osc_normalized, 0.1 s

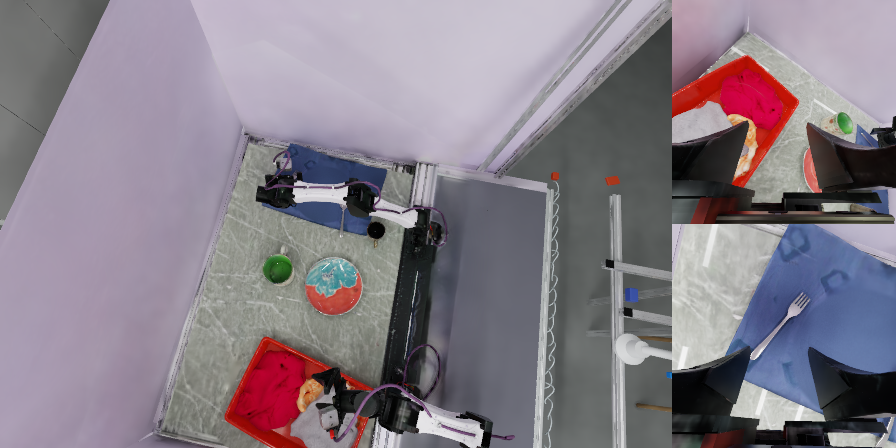R 536 -360 57, 20 -69 -69, -96 -29 0, 85. L 261 310 285, 93 20 -31, 32 -86 40, 87. Camera 238 148 1460, 6 -27 -96, -98 -20 0

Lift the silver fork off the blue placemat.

[-0.003, 0.004, -0.058, 0.000, 0.010, -0.014, -0.97, 0.000, 0.000, 0.000, 0.000, 0.000, 0.000, -1.00]
